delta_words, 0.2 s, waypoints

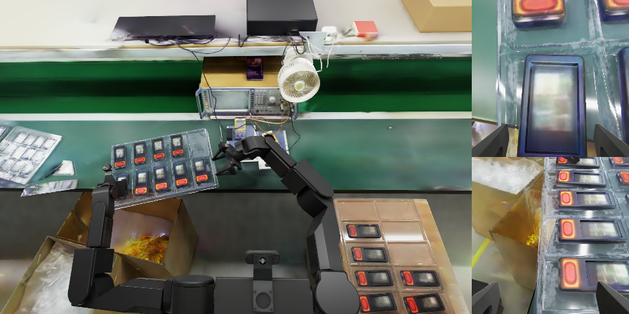R -102 965 614, -85 48 -21, -24 0 97, 70. L -524 1065 586, -10 77 64, 99 0 15, 62. Camera 1860, -2 83 56, 100 3 0

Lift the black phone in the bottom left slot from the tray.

R open 1 L left 1 down 5 away 5 cw 2 tipright 1 open 1
